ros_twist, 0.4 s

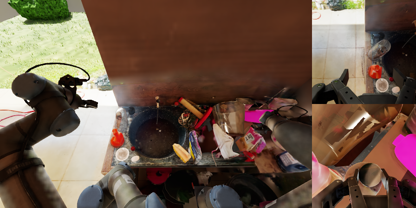R 425 -711 99, 41 34 -85, 64 -77 0, 47. L 371 356 420, 48 2 -87, 0 -100 -2, 88. Camera -42 -2 911, 66 1 -75, 0 -100 -1

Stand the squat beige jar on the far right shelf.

right_twist: {linear: {x: 0.000, y: -0.002, z: 0.048}, angular: {x: 0.00, y: 0.00, z: -0.03}}
right_gripper: {position: 0.006}
left_twist: {linear: {x: 0.000, y: 0.000, z: 0.000}, angular: {x: 0.00, y: 0.00, z: 0.00}}
left_gripper: {position: 0.088}
